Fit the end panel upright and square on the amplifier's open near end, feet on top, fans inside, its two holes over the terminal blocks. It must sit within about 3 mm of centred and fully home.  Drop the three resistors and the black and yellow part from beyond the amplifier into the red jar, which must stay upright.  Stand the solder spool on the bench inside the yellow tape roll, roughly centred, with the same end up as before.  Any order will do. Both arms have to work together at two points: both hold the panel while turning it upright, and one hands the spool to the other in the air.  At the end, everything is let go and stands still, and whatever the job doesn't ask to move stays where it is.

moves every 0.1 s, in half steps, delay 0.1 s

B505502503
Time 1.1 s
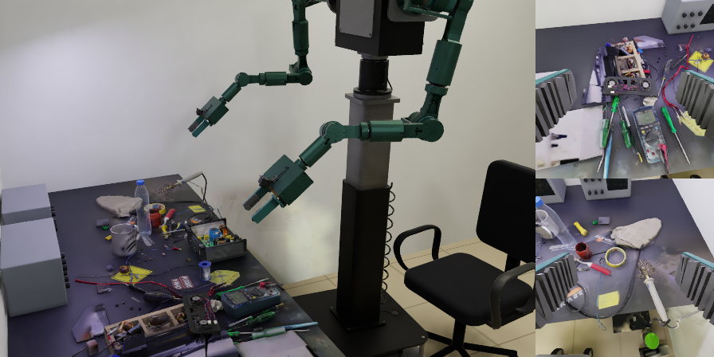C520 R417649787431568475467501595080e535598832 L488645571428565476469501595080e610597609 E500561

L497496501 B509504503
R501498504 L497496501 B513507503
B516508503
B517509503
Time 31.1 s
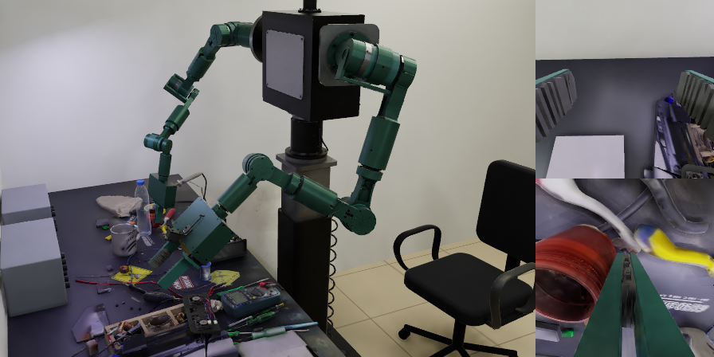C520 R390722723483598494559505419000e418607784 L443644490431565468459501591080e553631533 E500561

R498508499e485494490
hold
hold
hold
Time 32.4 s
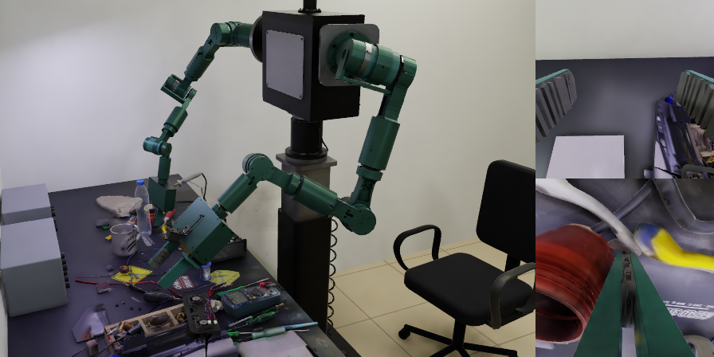C520 R390725723484598494559504419000e416607781 L443644490431565468459501591080e553631533 E500561

R500500500
R500500500
R501498498
R500496500
hold
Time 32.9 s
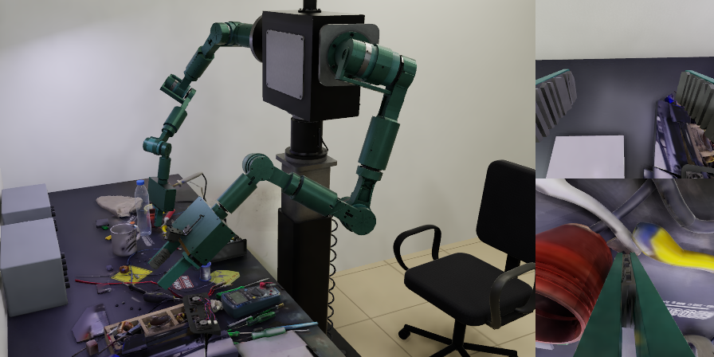C520 R390725723484598494559504419000e415607781 L443644490431565468459501591080e553631533 E500561

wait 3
R501502498
R500506496
R499504493
R497500492
R496502489
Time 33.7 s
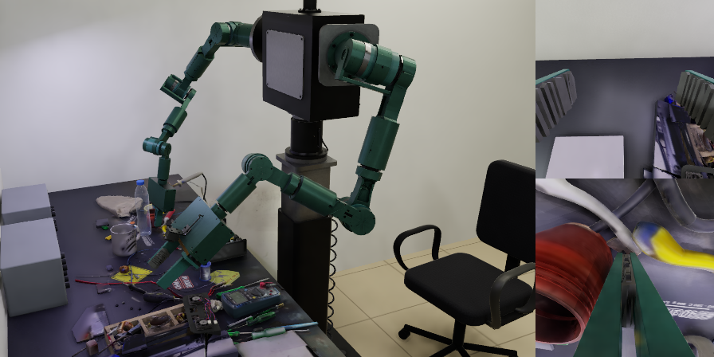C520 R390725723484599494559505419000e416607781 L443644491431565468459501591080e552631533 E500561

R497502488
R500500500 B500500500
R500500500 L503500499
R501490498 L505500498
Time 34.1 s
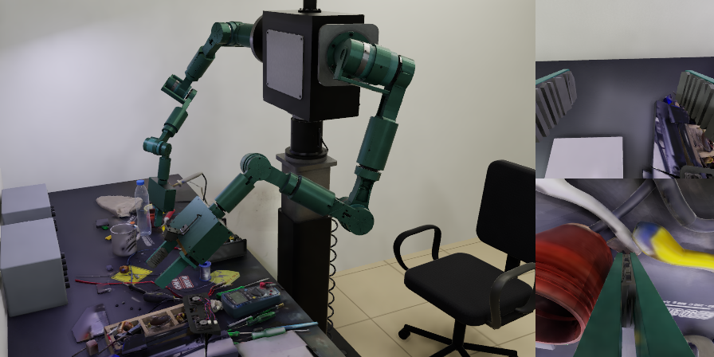C520 R390725723484598494558505419000e417607781 L442644491431565469460501592080e552631533 E500561

R503480499 L504500497
R505486509
R501496512
R500498504
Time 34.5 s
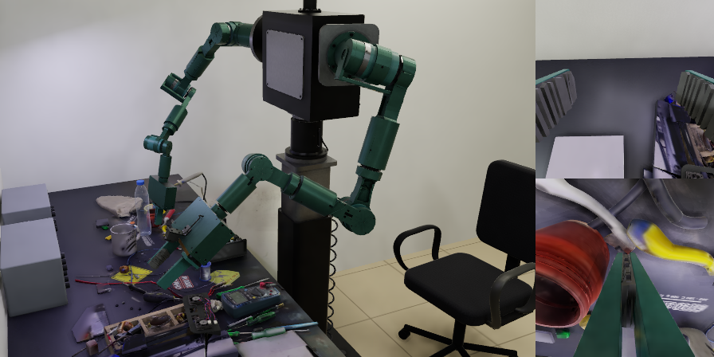C520 R390723722483598493559504419000e415606782 L443644491431565468459501591080e552631533 E500561

hold
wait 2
R496502498
R493504497
R495502497
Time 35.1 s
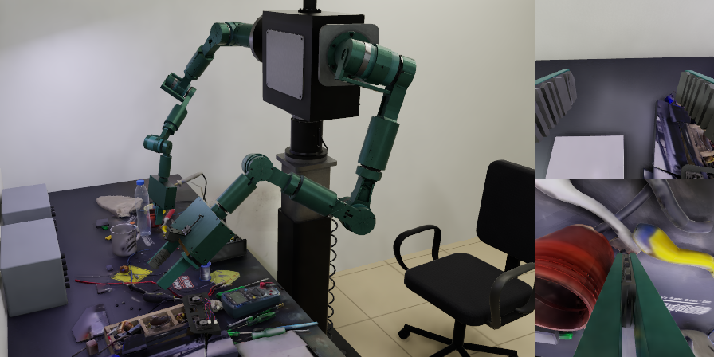C520 R390723723483598493559505419000e415606782 L443644491431565468459501591080e553631533 E500561

R495502497
R493504497
R496502498
Re490496493
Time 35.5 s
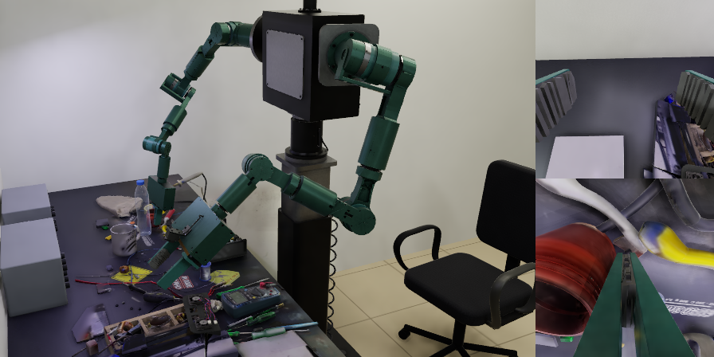C520 R389724724483598494559505419000e415606782 L443644491431565468459501591080e553631533 E500561

Re492496494
hold
hold
hold
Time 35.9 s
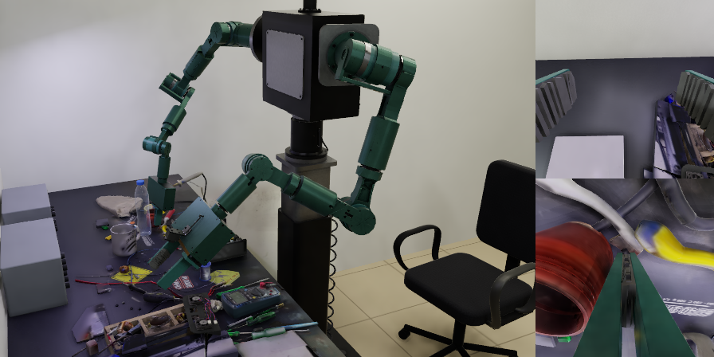C520 R389724723484598493559504419000e414605781 L443644491431565468459501591080e553631533 E500561

hold
R499502497
R499504497
R500502500
R500502500
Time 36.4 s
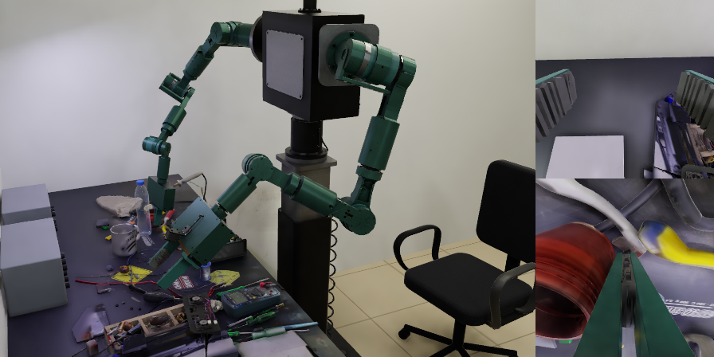C520 R389724723484598494559505419000e414606781 L443644491431565468459501591080e553631533 E500561

R500504500
hold
R501502498e489494490
R500500500
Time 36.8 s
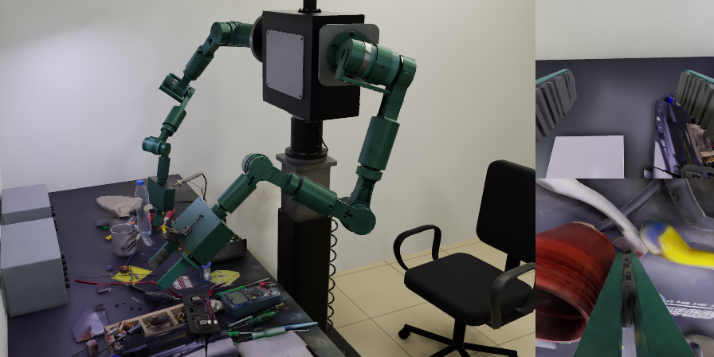C520 R389725723483598494559505419000e415606781 L443644491431565468459501591080e553631533 E500561

R500500500
R502500501
R500496500
R500496500
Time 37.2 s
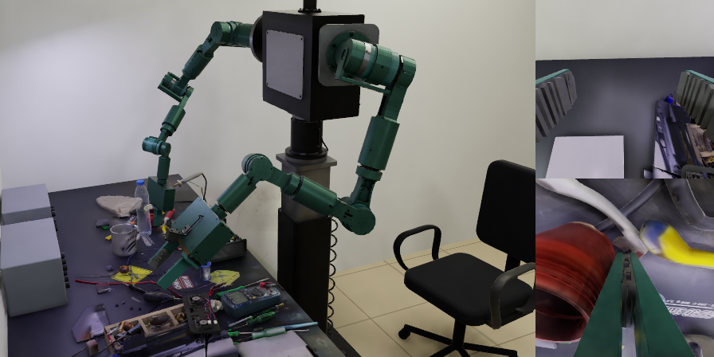C520 R389725723483598494559505419000e413605780 L443644491431565468459501591080e552631533 E500561

R500498500
R501498498
hold
hold
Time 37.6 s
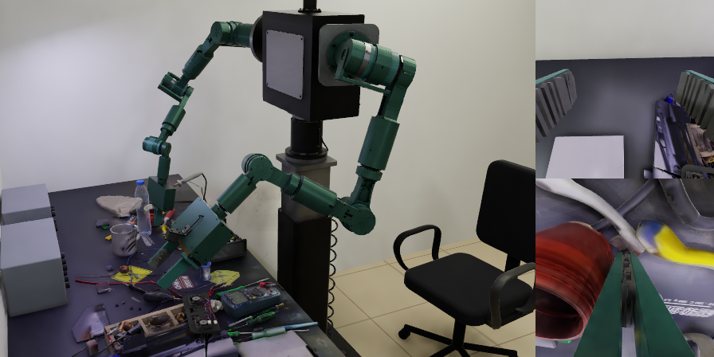C520 R389724723483598493559504419000e413605780 L443644491431565468459501591080e552631533 E500561

hold
R498502495
R496506494
R496508494
R500500491
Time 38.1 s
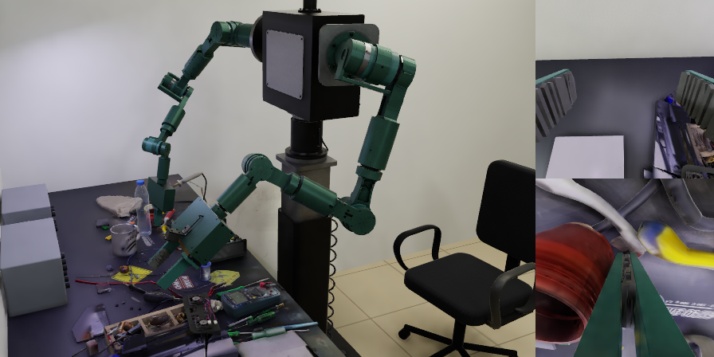C520 R389725723484599494559505419000e413605780 L443644491431565468459501591080e552631533 E500561

R500500500
R500500500
hold
hold
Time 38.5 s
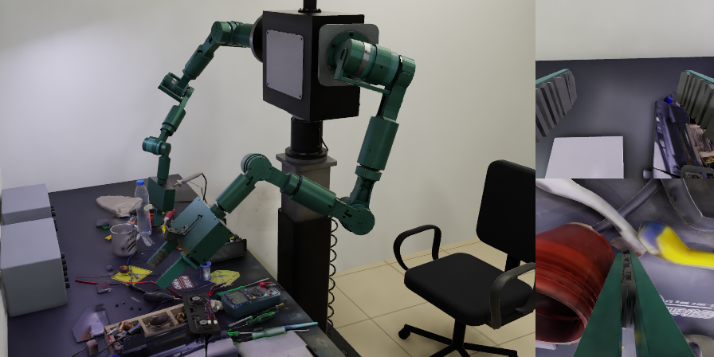C520 R389725723484598493558504419000e414605780 L442644491431565469460501591080e552631533 E500561

hold
R500500496
R498500495
R497498492
R498498490
R497498492
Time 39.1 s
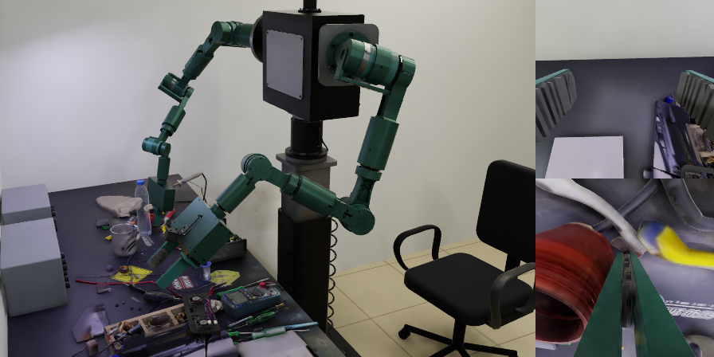C520 R389725723484598494558505419000e414605780 L442644491431565468460501591080e552631533 E500561

R497498492
R498500490
R499500488
R499500488
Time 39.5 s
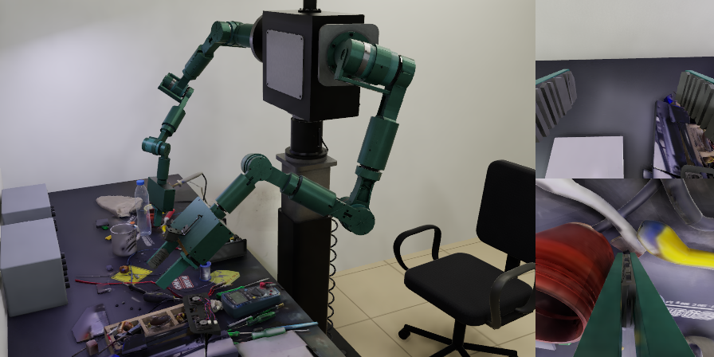C520 R389725723484599495558505419000e414605780 L442644491431565469460501591080e552631533 E500561

R499500488
R500500500
L504500500
R500498496 L504500500
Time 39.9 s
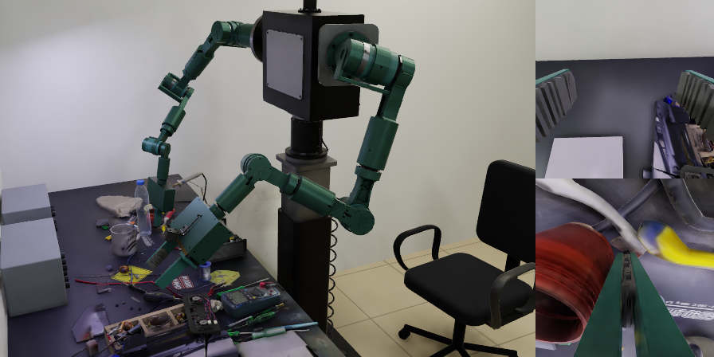C520 R389725723484599495559505419000e414605780 L442644491431565469460501592080e552631533 E500561

R499498493
R499498493 L504498497
R498500495 L504498497
R501494498
R503488499
R499492497503510499514
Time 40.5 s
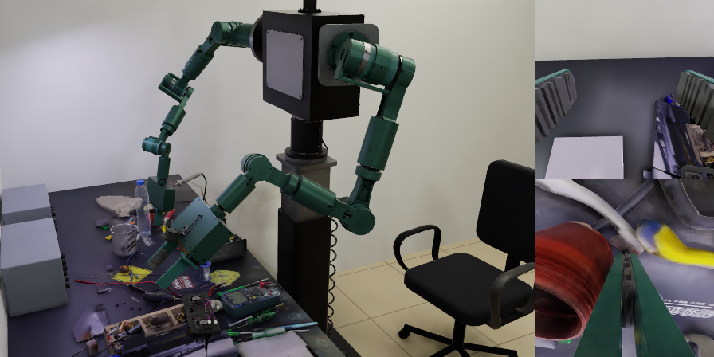C520 R389725723484598494558505419000e413605780 L442644491431565469460501591080e552631533 E500561

R497496496504522497506
R499498493502526496500
R498500495502526496500
R500500496503524495506
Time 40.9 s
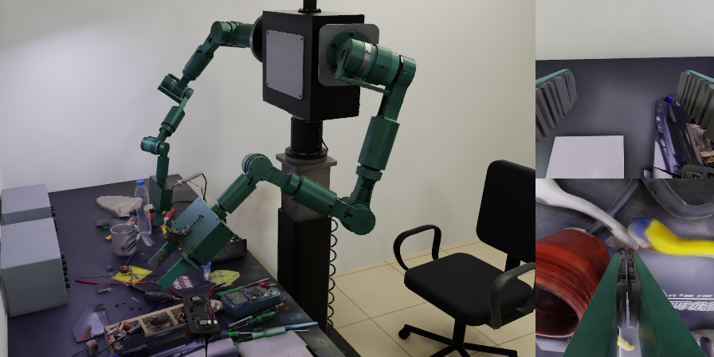C520 R389724722485599498546505411003e414606778 L443644491431565468459501591080e552631533 E500561

R500498496500524496506
R500498496499512497506
hold
hold
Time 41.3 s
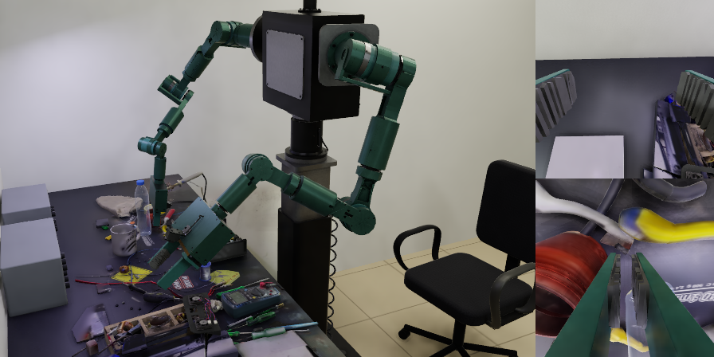C520 R389723722487599500534504406009e414607776 L443644491431565468459501591080e553631533 E500561

hold
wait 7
R498500499502500501507
R498500499500500500507
hold
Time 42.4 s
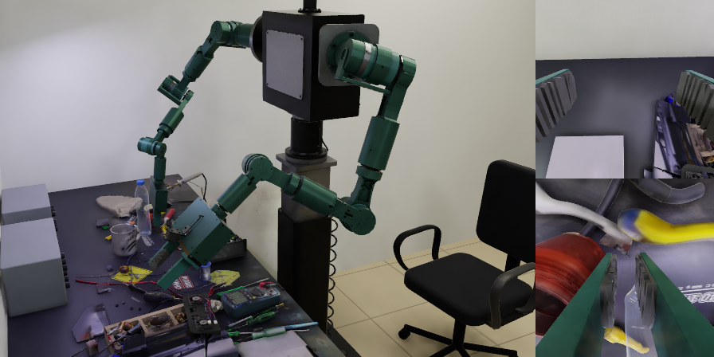C520 R389723721487599500534505406016e414608776 L443644491431565468459501591080e553631533 E500561

hold
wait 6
R502500501
R501500503498500499500
R501500503
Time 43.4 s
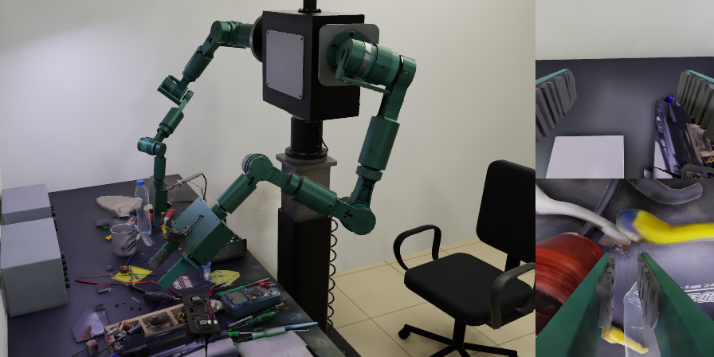C520 R389723721488599500534504406018e414608776 L443644491431565468459501591080e553631533 E500561

R503502504497500501500
R503502504496500500505
R502502505496500498505
hold
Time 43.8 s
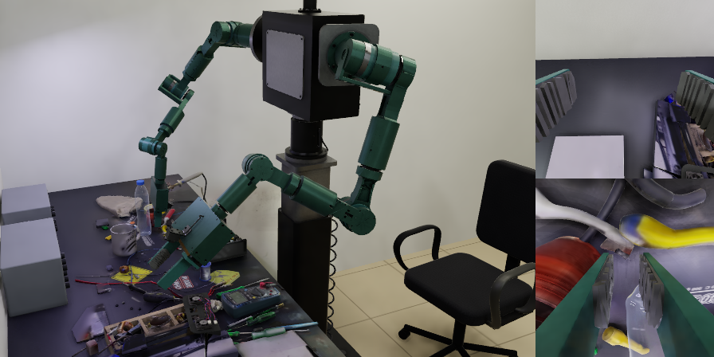C520 R389724722488599498534502406021e414607778 L443644491431565468459501591080e553631533 E500561

hold
hold
hold
R498502499
R496504500
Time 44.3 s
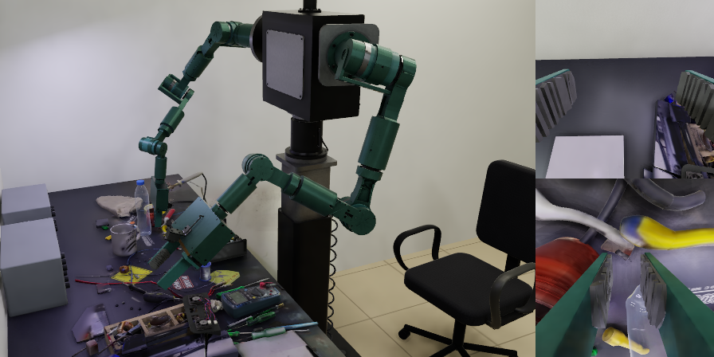C520 R389724722488599497534501406022e414607778 L443644491431565468459501591080e553631533 E500561

R496504498
R499504497
hold
R500504500
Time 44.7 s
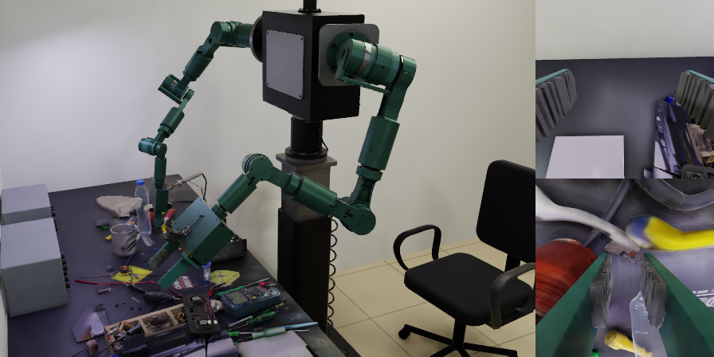C520 R389725723488599498534502406022e414607778 L443644491431565468459501591080e553631533 E500561

R500504500
R498504499
R498504499
R501504498
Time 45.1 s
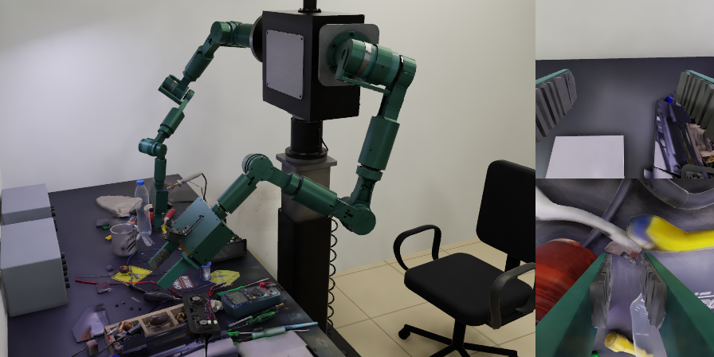C520 R389726723488599498534502406022e414607778 L443644491431565468459501591080e553631533 E500561

R501504498
R498504499
R498504499
R500500500
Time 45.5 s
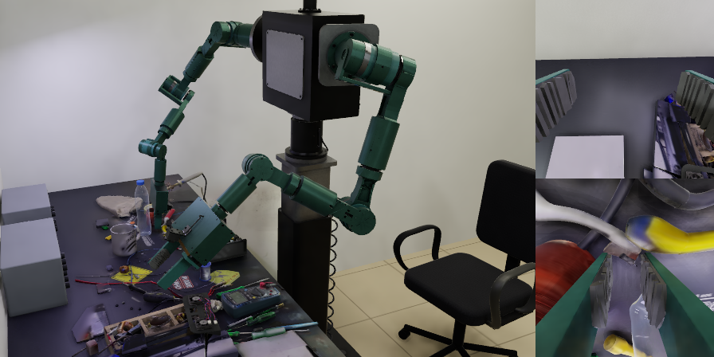C520 R389726723489599498534502406022e415608777 L443644491431565468459501591080e553631533 E500561

R500500500
R500500500
R500496500
hold
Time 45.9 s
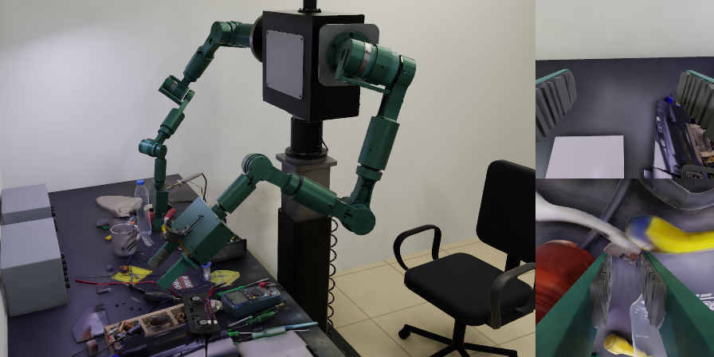C520 R389726723488599497534501406022e415608777 L443644491431565468459501591080e552631533 E500561

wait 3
R500500496
R501500494
R501500494
R501498494
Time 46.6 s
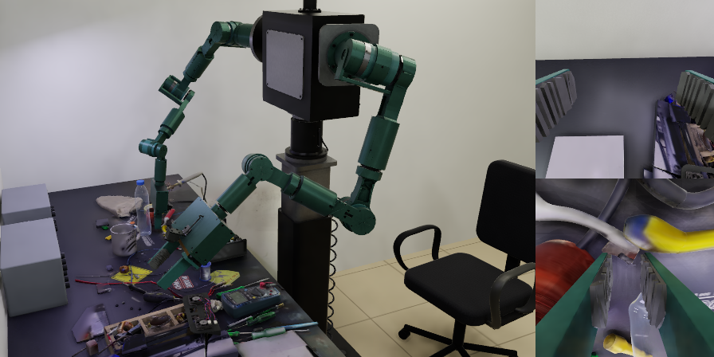C520 R389726723488599497534501406022e415608777 L443644491431565468459501591080e553631533 E500561

R500498491
R499500493
R499500493
R499500493
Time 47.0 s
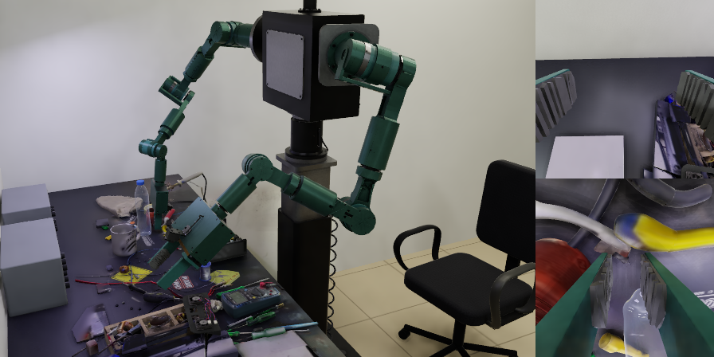C520 R389726721488599497534501406022e415608777 L443644491431565468459501591080e553631533 E500561

R498500495
hold
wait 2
R503500495
R502500492
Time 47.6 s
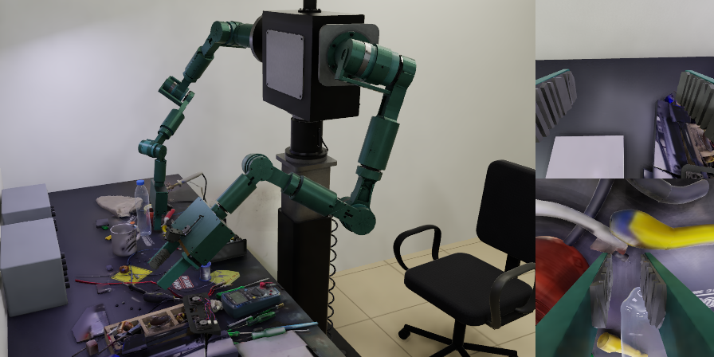C520 R389726721488599497534501406022e415608776 L443644491431565468459501591080e553631533 E500561

R501500494
R502498492
R503500490
R501500494
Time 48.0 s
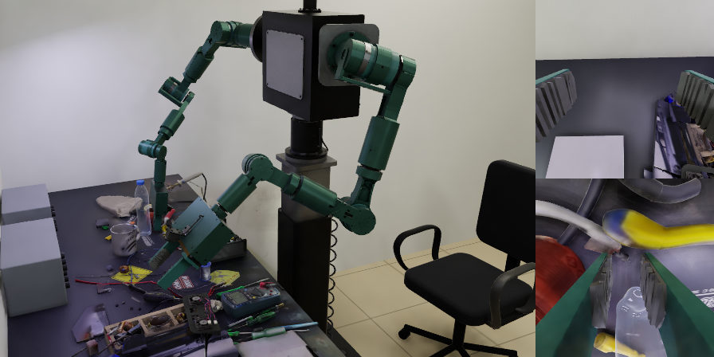C520 R389726719488599497534501406022e415609775 L443644491431565468459501591080e553631533 E500561

R502498492
R502500492
R502500492
R500500496
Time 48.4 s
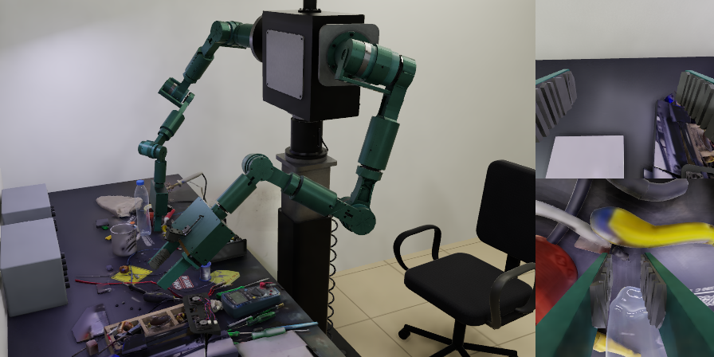C520 R390726717488599497534501406022e415610774 L443644491431565468459501591080e553631533 E500561

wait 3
R499498502
R500500504
R501500503501502498500
R501500503500504496500
R502500501501504494495
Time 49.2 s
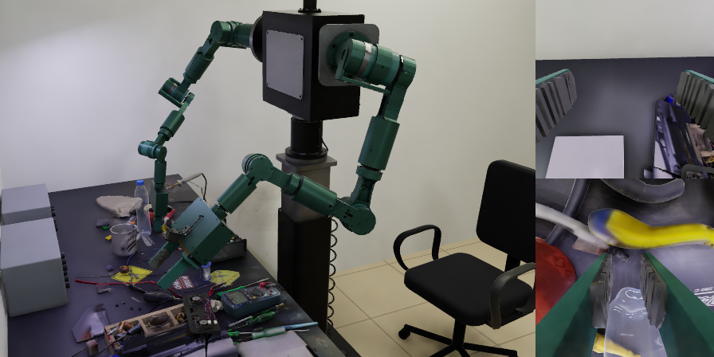C520 R390726718489599497533501406022e415610774 L443644491431565468459501591080e553631533 E500561

R502498501500504496495
hold
hold
hold
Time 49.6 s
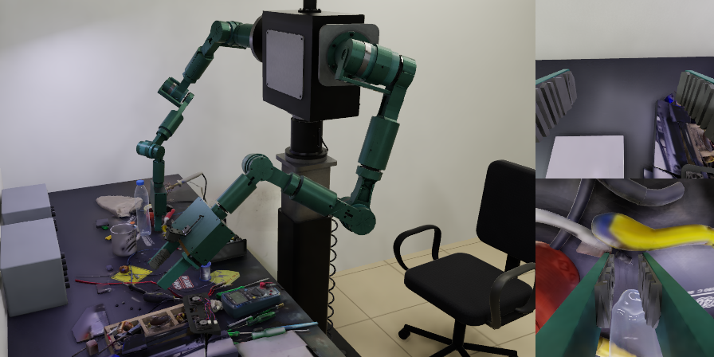C520 R390726718492600498531500405019e414609773 L443644491431565468459501591080e553631533 E500561

hold
R500500500502500496500
R502500501503500495500
R500500500503500495500
R503500499502500492500
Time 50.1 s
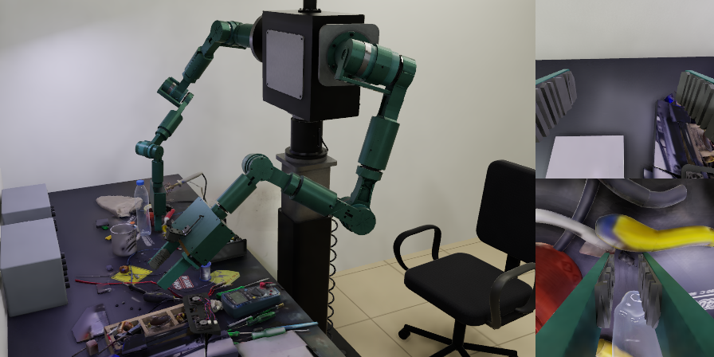C520 R391726719494600499531501405019e414609773 L443644491431565468459501591080e553631533 E500561

R501502498
hold
R501502498
R500504500
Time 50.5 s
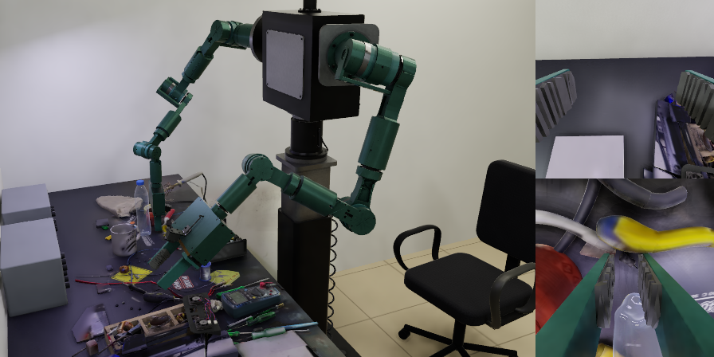C520 R391727719497600500531501405019e413609772 L443644491431565468459501591080e553631533 E500561

R500504500
R500500500
hold
hold
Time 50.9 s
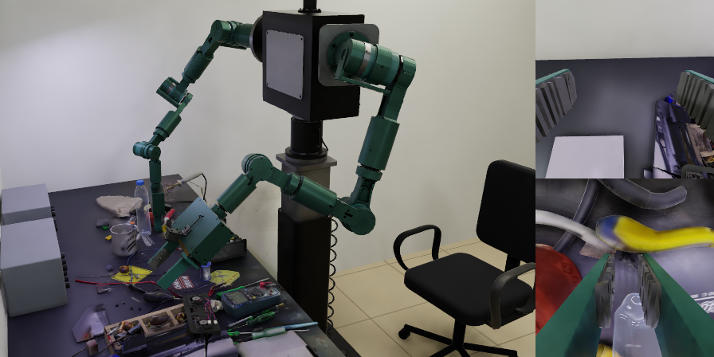C520 R391727719497600499531500405018e414609772 L443644491431565468459501591080e552631533 E500561

R500496500
R500494500
hold
hold
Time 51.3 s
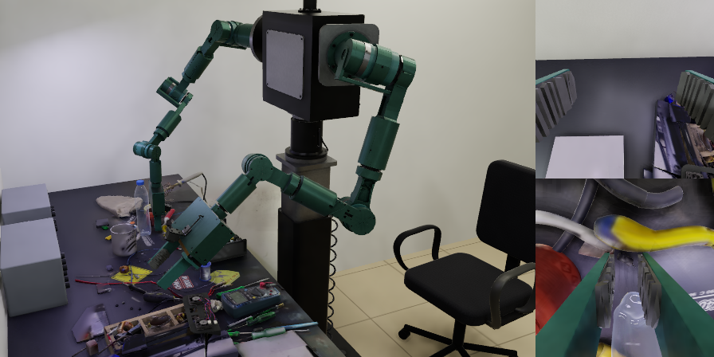C520 R391726719497600499531500405018e414609772 L443644491431565468459501591080e553631533 E500561

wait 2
R500500500
R500502500
R498502499500500500482
R501500498500500500482
R501500498500500500489
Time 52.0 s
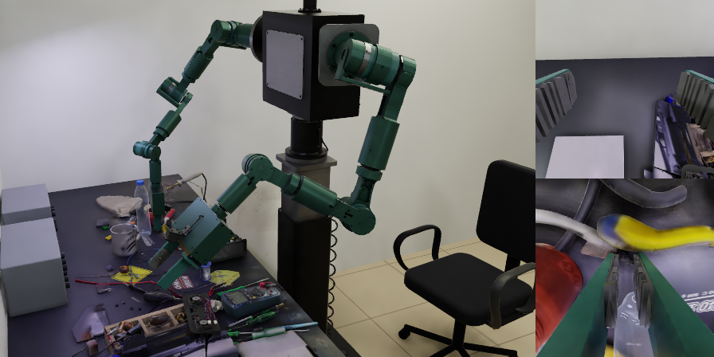C520 R390726719497600499531500405012e413609772 L443644491431565468459501591080e553631533 E500561

R500500500500500500489
R500500500500500500489
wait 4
R500494500
R501488498499498502490
R502472501498498508490
R503458504497496512490
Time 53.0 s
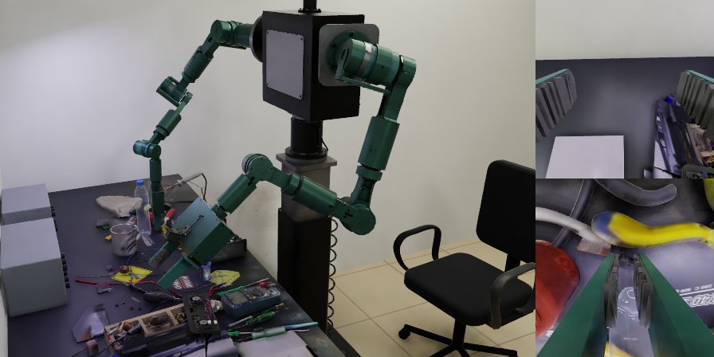C520 R391724718495600498531499405012e413608774 L443644491431565468459501591080e553631533 E500561

R500452509496494513490
R501446512495494515490
R496446518496492513490
R492448525497490512490
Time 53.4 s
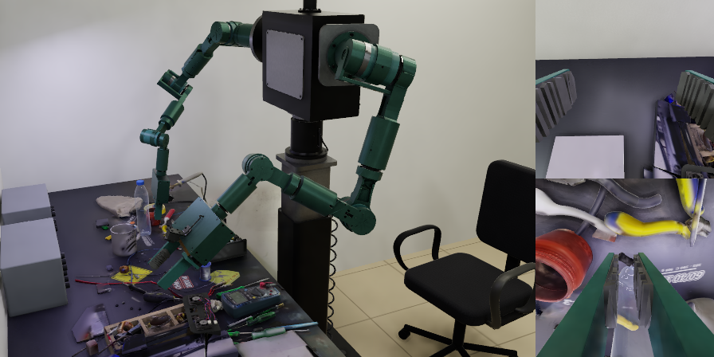C520 R391714719485599494535499406012e412602782 L443644491431565468459501591080e553631533 E500561

R488466525497492510490
R487486523499496506490
R487492518498498504490
R488492516498498504490
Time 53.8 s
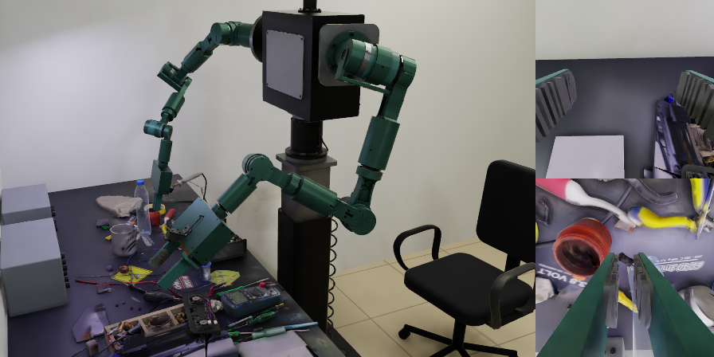C520 R389708724480598492539500408012e410596789 L443644491431565468459501591080e553631533 E500561

R492494512
R493498510
R490500511500498500490
R490502511
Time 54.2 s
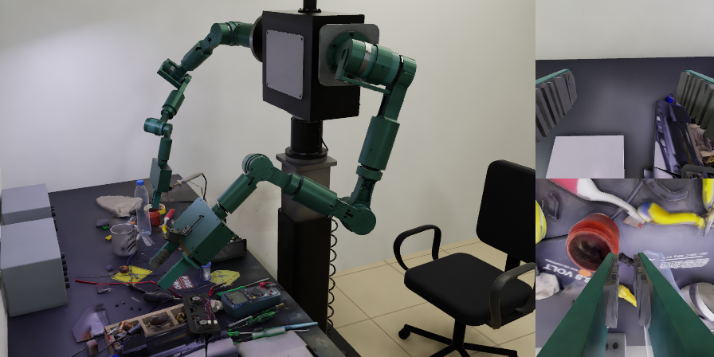C520 R387707726479597491540500408012e410594791 L443644491431565468459501591080e553631533 E500561

R491502509499498502490
R491500509
R493500510
R492500507
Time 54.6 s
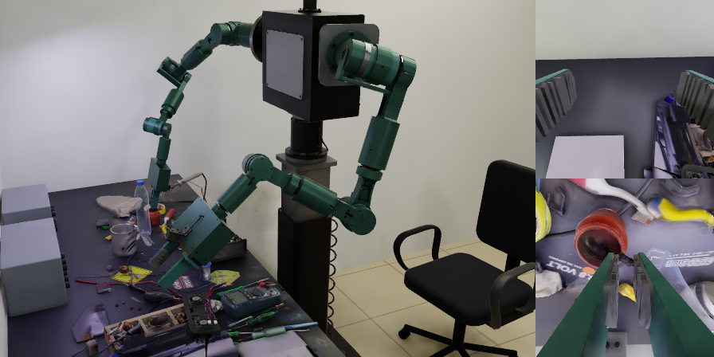C520 R385707728478597490541500409012e410592792 L443644491431565468459501591080e553631533 E500561

R492500507
R492500507
R495500506499498502490
R495500506
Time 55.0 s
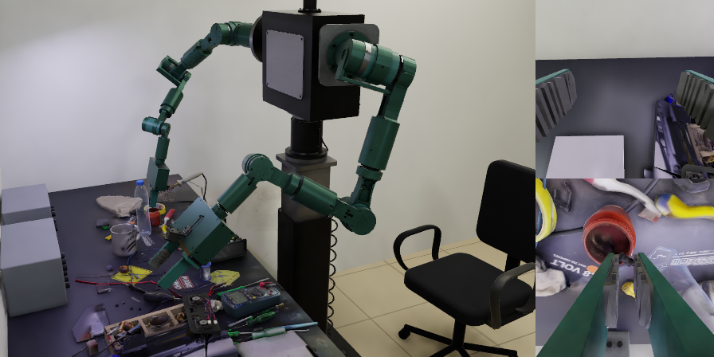C520 R384707730478597490541500409012e409591793 L443644491431565468459501591080e553631533 E500561

R495502506
R495500506
R495500506
R494500508
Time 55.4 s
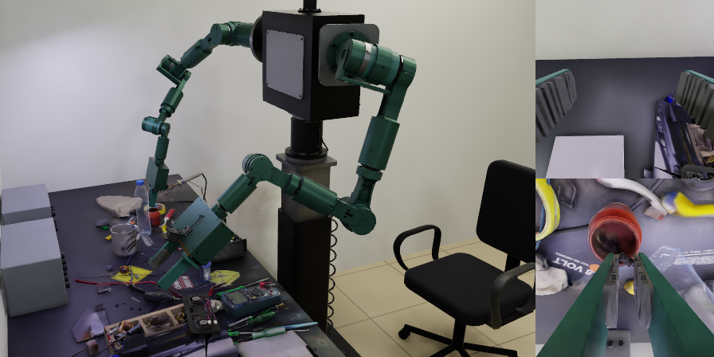C520 R383707731477597489542500409012e409590793 L443644491431565468459501591080e553631533 E500561

R494500508
R496500505
hold
hold
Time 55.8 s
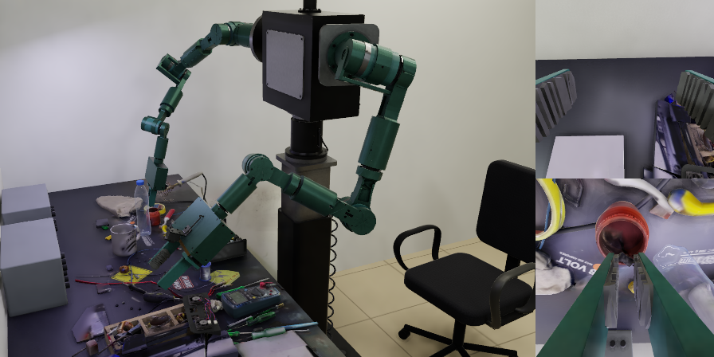C520 R381707732477597489542500409012e409590794 L443644491431565468459501591080e553631533 E500561

hold
hold
R500500500499498502514
R500500500499498502508
hold
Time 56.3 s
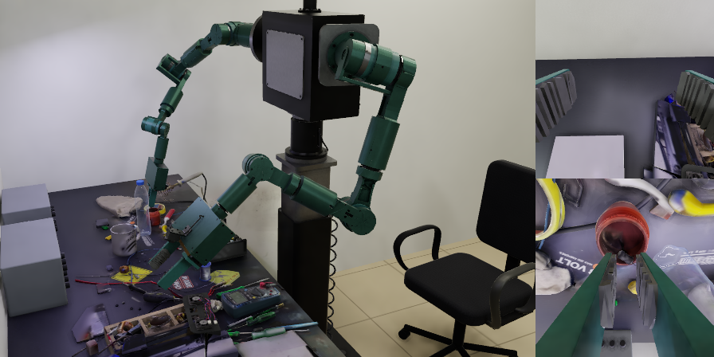C520 R382708733477597489542500409019e409590794 L443644491431565468459501591080e553631533 E500561

hold
hold
hold
hold
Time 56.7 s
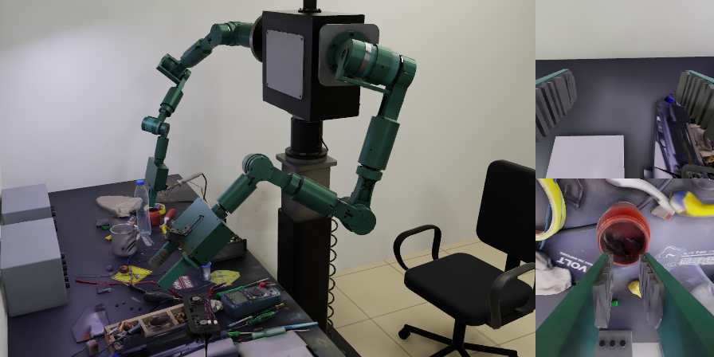C520 R382708733477597489542500409020e409589794 L443644491431565468459501591080e553631533 E500561

R512484497500506500500
R524468496498510499500
R530464497497512501500
R531464499497514501500
R520480501498506499500
